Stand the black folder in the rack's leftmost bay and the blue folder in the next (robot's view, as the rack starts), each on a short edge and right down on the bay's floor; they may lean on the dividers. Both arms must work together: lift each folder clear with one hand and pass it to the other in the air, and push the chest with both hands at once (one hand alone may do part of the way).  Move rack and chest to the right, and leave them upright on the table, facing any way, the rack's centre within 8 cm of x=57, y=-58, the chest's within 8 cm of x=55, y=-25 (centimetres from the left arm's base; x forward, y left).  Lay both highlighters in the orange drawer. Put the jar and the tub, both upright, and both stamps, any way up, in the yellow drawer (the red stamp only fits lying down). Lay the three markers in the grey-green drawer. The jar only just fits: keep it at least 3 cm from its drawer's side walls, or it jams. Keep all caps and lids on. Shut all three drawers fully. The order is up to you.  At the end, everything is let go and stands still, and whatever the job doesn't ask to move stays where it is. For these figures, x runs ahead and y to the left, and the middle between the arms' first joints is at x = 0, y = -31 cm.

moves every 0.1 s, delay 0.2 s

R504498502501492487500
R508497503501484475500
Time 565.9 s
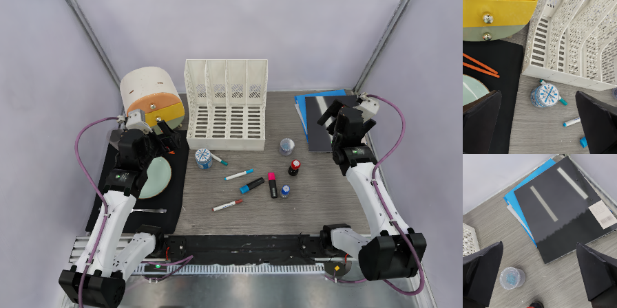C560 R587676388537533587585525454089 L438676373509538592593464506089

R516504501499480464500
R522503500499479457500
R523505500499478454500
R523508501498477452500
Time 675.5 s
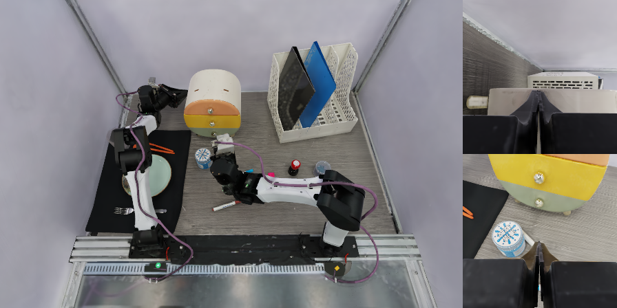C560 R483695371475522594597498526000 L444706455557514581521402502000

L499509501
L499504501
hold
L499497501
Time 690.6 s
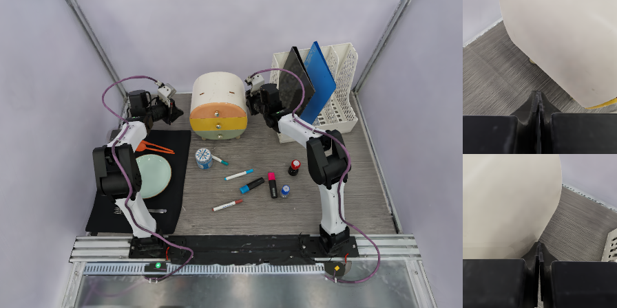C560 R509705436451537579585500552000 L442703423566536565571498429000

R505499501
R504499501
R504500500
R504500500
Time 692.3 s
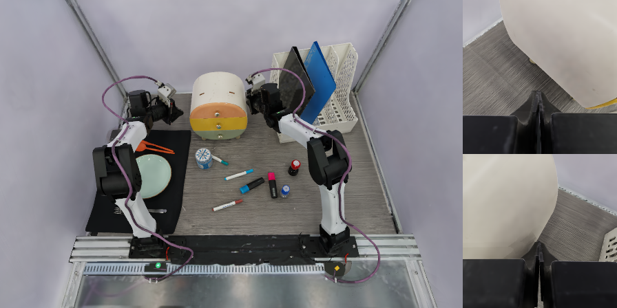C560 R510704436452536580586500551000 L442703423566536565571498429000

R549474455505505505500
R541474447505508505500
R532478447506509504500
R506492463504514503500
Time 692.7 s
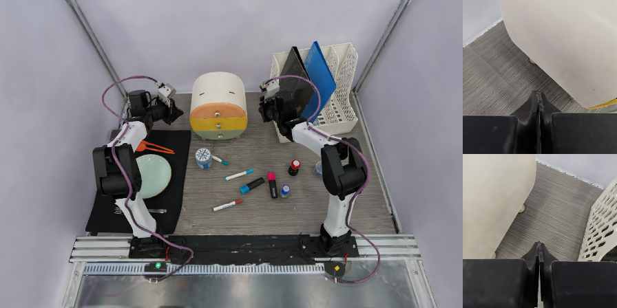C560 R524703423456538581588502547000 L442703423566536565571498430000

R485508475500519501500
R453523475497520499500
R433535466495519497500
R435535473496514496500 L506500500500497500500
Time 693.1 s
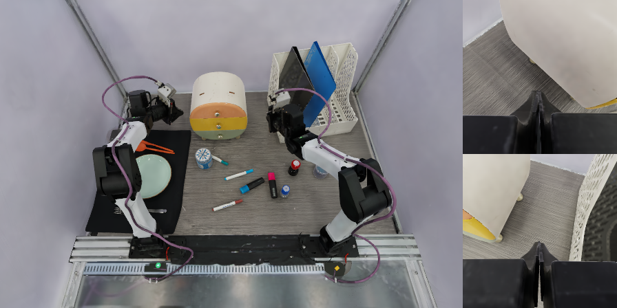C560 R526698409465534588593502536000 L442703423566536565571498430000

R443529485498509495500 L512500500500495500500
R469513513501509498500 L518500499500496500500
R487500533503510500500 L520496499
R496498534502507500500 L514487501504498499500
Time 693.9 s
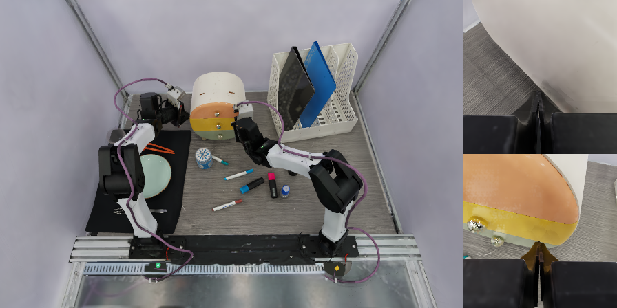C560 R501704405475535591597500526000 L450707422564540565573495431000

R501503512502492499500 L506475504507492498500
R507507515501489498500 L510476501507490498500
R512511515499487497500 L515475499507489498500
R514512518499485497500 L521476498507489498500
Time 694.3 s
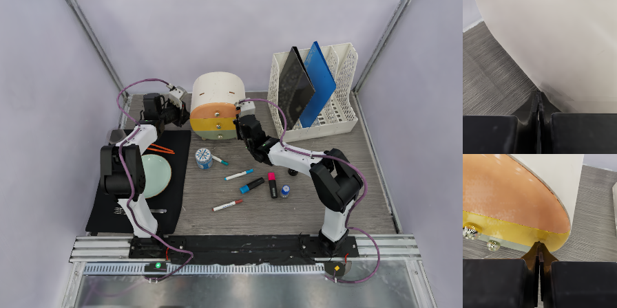C560 R502703407473534590596500529000 L451708423560540569577496436000

R515507523500484498500 L526477498506489497500
R516507522499484498500 L528477499506489496500
R516509520499483498500 L527477501506488496500
R514509519499482498500 L527475504506488496500
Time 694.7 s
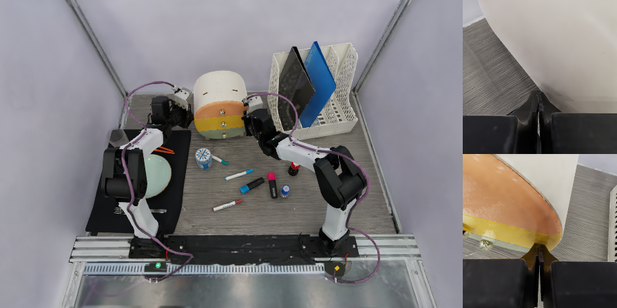C560 R509705413466536587593499537000 L455709422550542575584497446000

R513510519499482498500 L527474507507488496500
R512507522499483500500 L526473505508489497500
R510505524500484501500 L526473504508490497500
R507503523500488501500 L524472504509494497500
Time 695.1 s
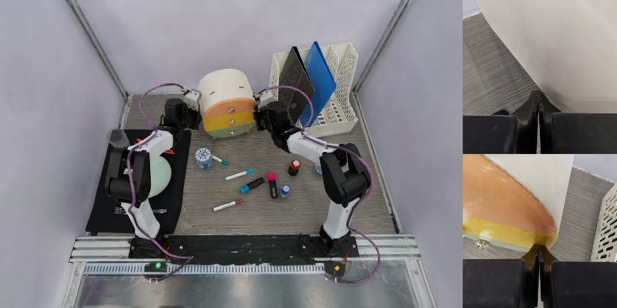C560 R518706418457537582588499547000 L462710421540545580590498456000

R504502519501491501500 L521472503509497496500
R498502513501493501500 L515472505509499496500
R494503509501494500500 L510472506509500495500
R493504507501495500500 L509472506509501495500
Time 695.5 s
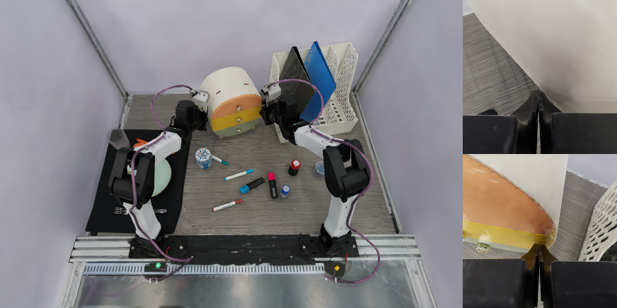C560 R523705423451537579585501552000 L467710420534545582592501461000

R493504508501496500500 L509472506509501495500
R493504508501496500500 L509472506509501495500
R494504508501496500500 L509472506509501495500
R494504506501496500500 L509472506508501495500
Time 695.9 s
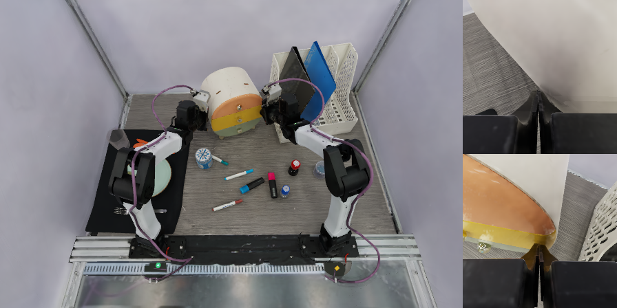C560 R523705424450537579585501553000 L467710420534545582592501462000

R495503503501497500500 L508474505508501496500
R497500502 L506476505507501496500
R499497502 L505478504506501497500
R500495502 L504483503505502498500
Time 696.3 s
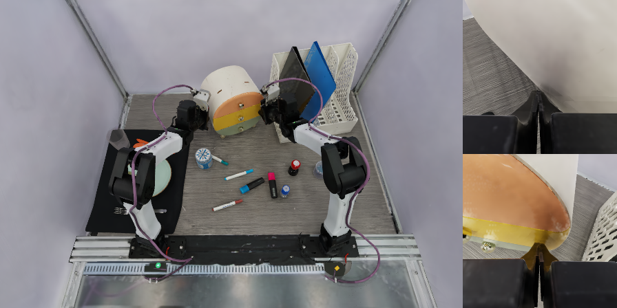C560 R522707425448538577583501556000 L469708421534543584593500462000

R500496502 L503490502503502499500
R500497501 L503497501
R500497501 L501502500
L501505500
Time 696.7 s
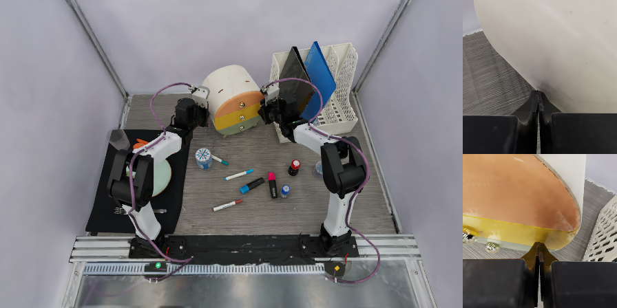C560 R521707425447537576582501557000 L469703422536537586592499462000

L500506499
L500507499
L499507499
L499507499
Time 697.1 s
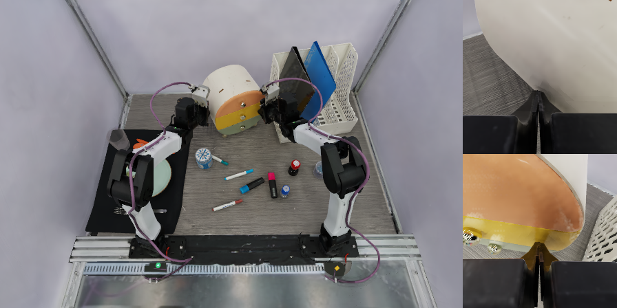C560 R521706425447536577582501557000 L470702422537536586592499461000

L499507499
L499507499
L499507499
R510502484498500500500 L486512486495505503514
R519504468496499500500 L473518474493511505507
R526487457499503504514 L447517467492511504516
R530466454503508509505 L427516462492509504508
R518466464503513517519 L411509469496503503524
R506479474500517522511 L409506473498500503516
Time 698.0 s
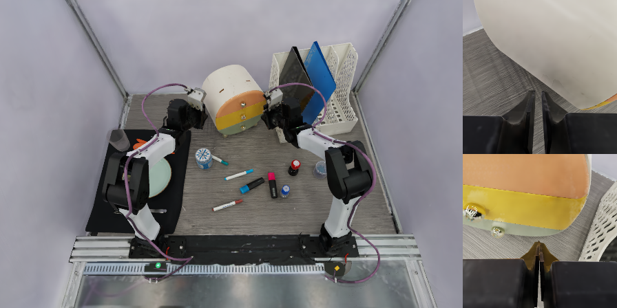C560 R525707418448538576583502556004 L464702417545537581588499452012

R486502483494520528540 L433508478498496501524
R470519486488521533534 L456510481498492500514
R453517486488518534530 L497526480494493500517
R449515489489516533509 L526539479492495500509
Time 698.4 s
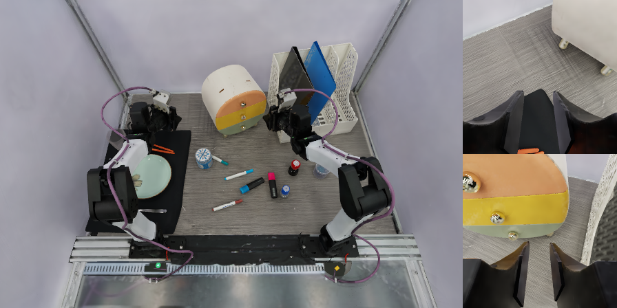C560 R526697411453525585588518543036 L437698414542534584589501455039

R464522502489513522500 L551541479492497502507
R478529514490510512500 L563539479492498503500
R488524525493507506500 L555529481494499503500
R490514529497506504500 L541523484495498503500
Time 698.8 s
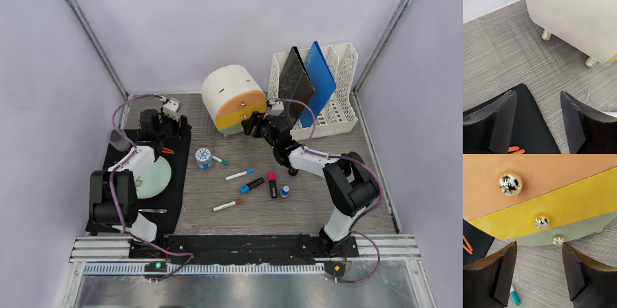C560 R509701407456521587584544532055 L450705407547537580586500449052

R493507522499504503500 L512522491495494503500
R496505515500503501500 L492523496495491503500
R500506508 L482524499494490503500
R502507504 L481524498494490503500
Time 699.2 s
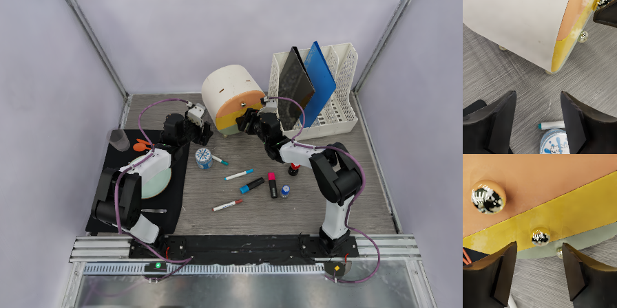C560 R505705415458522588583548527055 L469705403554537576581502442053

R502507502 L481524498493491502500
R503507502 L482524498493491502500
R503507502 L485522498494493502500
R503508501 L488516499496494502500
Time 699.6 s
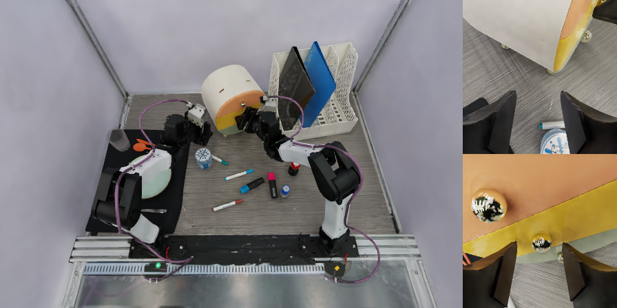C560 R504705416458521588583549527055 L468706403551538577583502444053

R502507501 L492510499497497501500
R502505501 L496505500
R502503500 L499501500
hold
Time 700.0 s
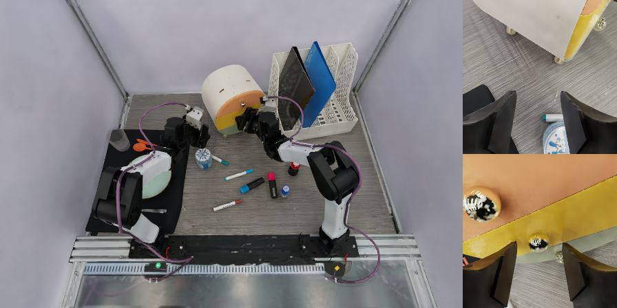C560 R505706416459522589584548526055 L464711402546542578586501449053

L502500499
L502500499
L502500499
L502500499
L502500499
L502499499
L502499499
L502499500
L502498500
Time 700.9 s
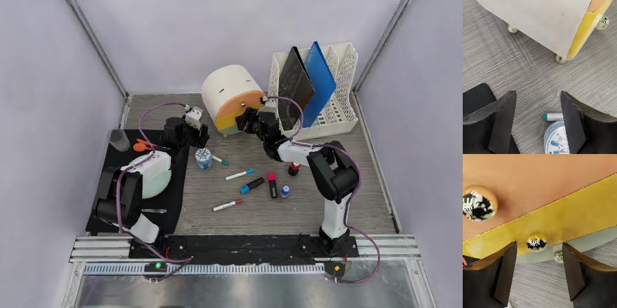C560 R505707416460522589584548526055 L464711402546543578586501449053

L501498500
R501501500500500500460 L501498501
R501501499500500500460 L501498501
R500501499500500500460
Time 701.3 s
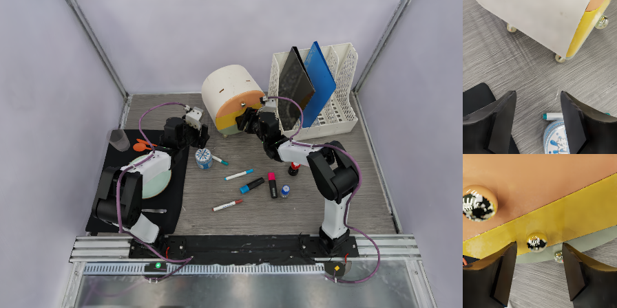C560 R505707416460522589584548526050 L464712402546543578586501449053

R501502500499500500478 L500498501
R501502500499500500478 L500498501
R501502500499500500478 L500498501
R506497485501501501490 L500498501
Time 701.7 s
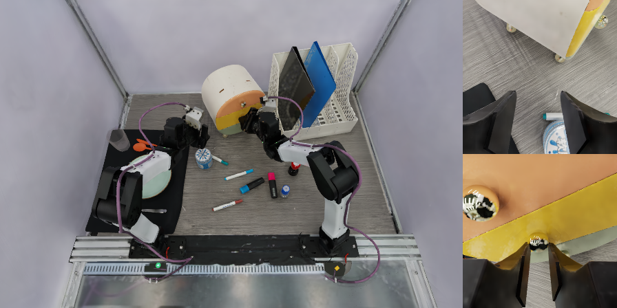C560 R505707416460522589583549526022 L464712402546543578586501449053

R511492471503502502490
R520496456501502501490
R524500449499502499490
R525504448497502498490
R525507448496502497490
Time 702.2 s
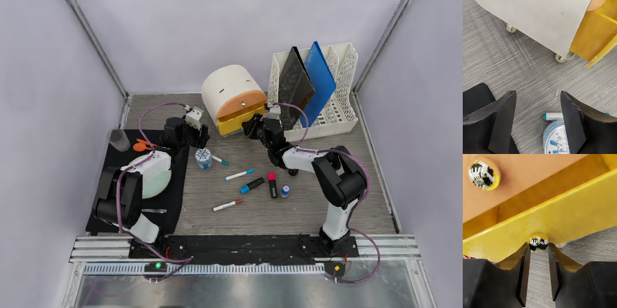C560 R509707408459521589583549527022 L464712402546543578586501449053

R523506449497501498490
R523505451498501498490
R519502463
R514499475500502499490
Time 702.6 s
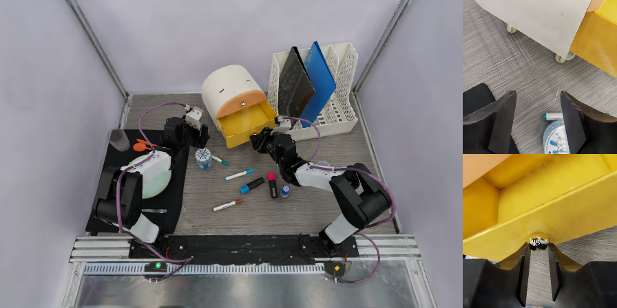C560 R516707392459522588583549527022 L464711402546543578586501449053

R507498488
R504498494
R502498497
R502498498
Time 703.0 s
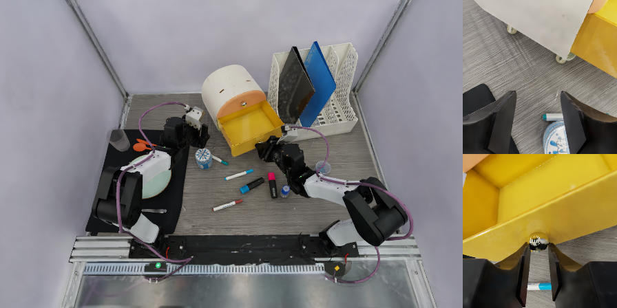C560 R520707384458522588583549527022 L464711402546543578586501448053

R502498498
R502498498
R502498498
R502499499
hold
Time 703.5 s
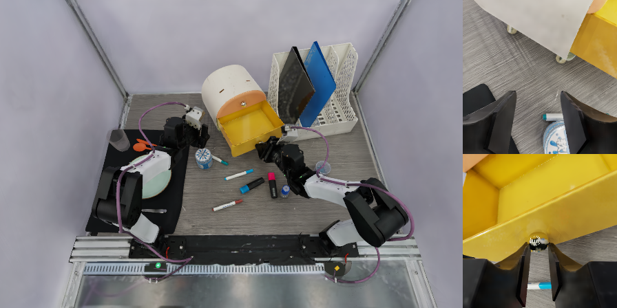C560 R520707384459522588583549526022 L464711402546543578586501448053

hold
hold
hold
hold
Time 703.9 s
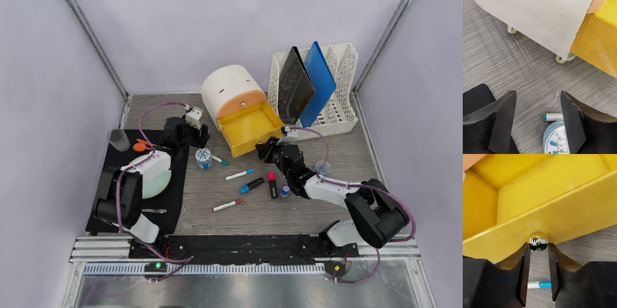C560 R520707383460523589584549525022 L464711402546543578586501448053

hold
R500499501500500500529
R500499500500500500529
R500499500500500500527
R496499498
R495501497499496500500
R494502497499496500500
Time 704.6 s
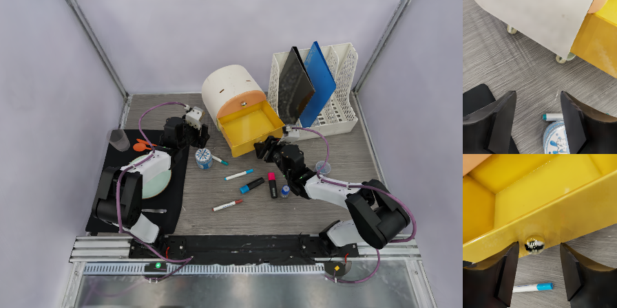C560 R522706384463522590585548523050 L464711402546543578586501448053

R495502497499496500500
R495502498499496500500 L506509481496501504500
R496501498 L512519463492502507500
R497501499 L524521442489506507500
L532520428489508506500
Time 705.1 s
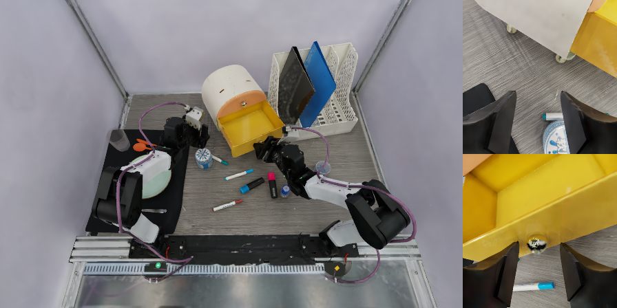C560 R521706384461522589584549524050 L465712401547544577585501448053

R509513483497498495506 L539509430492510505500
R518525466493496490506 L542501436494510505500
R527528449492491487507 L545508439493510506500
R532526441492488486500 L545518438491511508500
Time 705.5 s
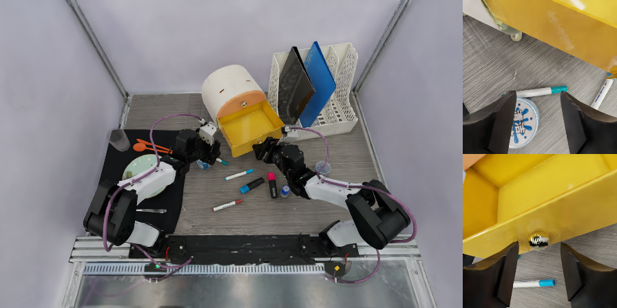C560 R521707382459524588584548526053 L478713382554551567577501436053

R543508453496486485511 L549523439490512509500
R556496466499486484510 L552521441491512509500
R569497476500488482515 L558518448492514509500
R570507474499487480509 L562516453493515509500
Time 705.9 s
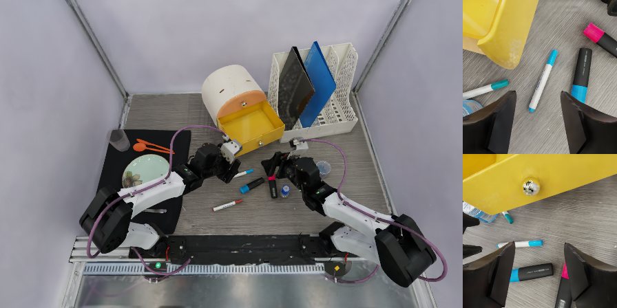C560 R531707367453529583585540534063 L497715362564557552563500422053

R563523472495485479511 L565513459495515508500
R557531473494484480506 L566512461496514507500
R550531475495484482508 L555508471498510505500
R546528477497483484505 L543505481499506503500
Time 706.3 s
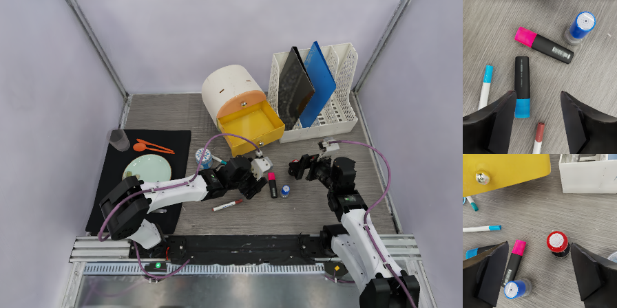C560 R558705363459534585591524534077 L519718346569564534545499411053

R548527480499485484500 L520505493
R553525483501487484500 L506505499
R546524487501491487500 L497506501500497503500
R538521490501494490500 L496506501500497503500
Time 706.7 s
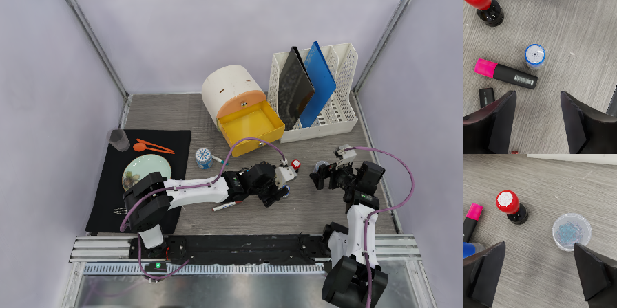C560 R578715357463546581592511537083 L534718339571565526536498407053

R518511494502493493500 L496506501500498503500
R506501498503494496500 L497505501500498502500
R499495501503495498500 L498505501
R497495501502496501500 L499504500
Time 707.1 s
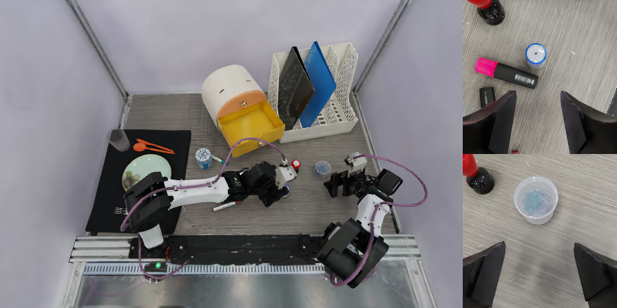C560 R591723354466552578592503538083 L534718339571566527536499407053

R497496501501497502500 L499503500
R496496501501498503500 L499502499
R497497501500499503500
R497499500
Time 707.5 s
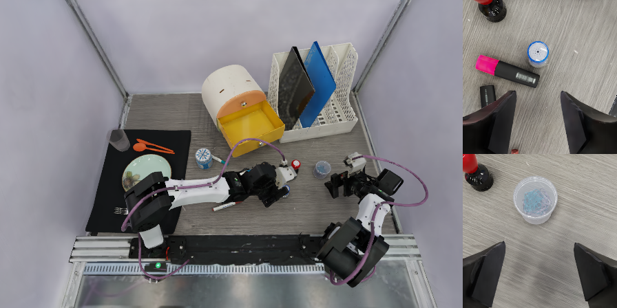C560 R591723354465552578591500541083 L533719339569567528538499407053

R499499499
hold
hold
hold
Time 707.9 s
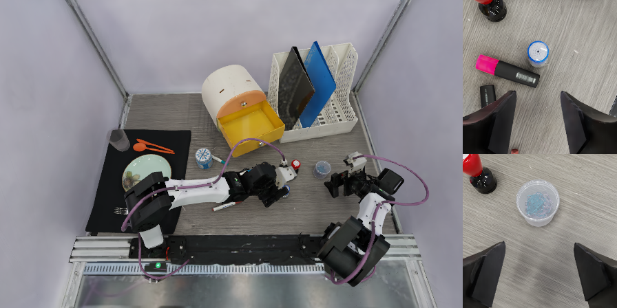C560 R590722354463551578591502542083 L533719339569567528538499407053

hold
R503506505499503499500 L515502506501500497500
R504511510499505499500 L530503512503500494500
R502513515499505499500 L538513515502500495500
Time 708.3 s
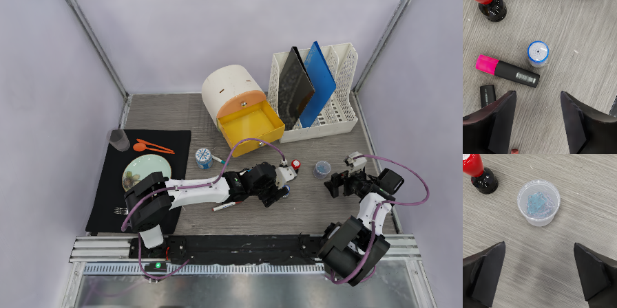C560 R590722354463551578591502542083 L533719339569567528538499407053

R498516516499505498500 L540517516502500496500
R495518516499504498500 L532514513501500497500
R495518517500504497500 L526510511501500498500
R496517518500505497500 L518505508
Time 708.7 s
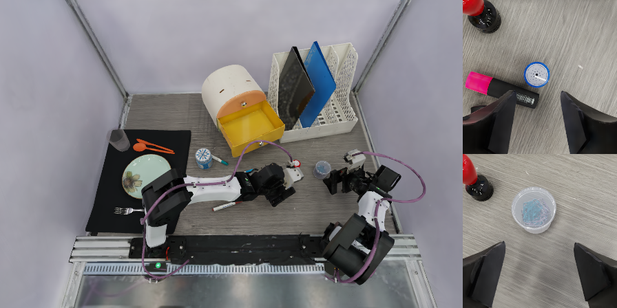C560 R589723358463550578591503541083 L541727342569568527538499407053

R496516519501505497500 L514503506501500498500
R497513521502505497500 L509500504
R497510523503505496500 L508497504
R496510522503503496500 L508493504502500497500
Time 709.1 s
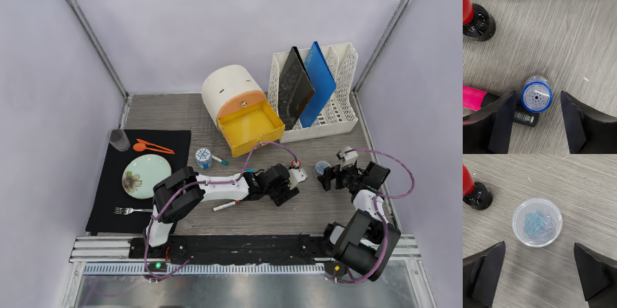C560 R586727363463550578591504541083 L544732344567569527538499407053

R493510521503501496500 L508492504502500497500
R494512513501501497500 L508492503502500497500
R495514507499501498500 L507493503502500497500
R498509503 L504496502
